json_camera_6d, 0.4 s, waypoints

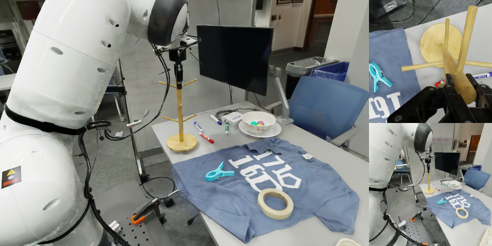R -25 -173 920, 3 89 46, -12 -46 88, 24. Camera 619, -7 -87 -48
{"arm": {"position": [-0.025, -0.173, 0.920], "rotation": [-0.992, 0.086, -0.094, -0.123, -0.456, 0.882], "gripper": 0.024}}

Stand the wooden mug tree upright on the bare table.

{"arm": {"position": [-0.020, -0.160, 0.928], "rotation": [-0.993, 0.108, -0.058, -0.102, -0.470, 0.877], "gripper": 0.000}}
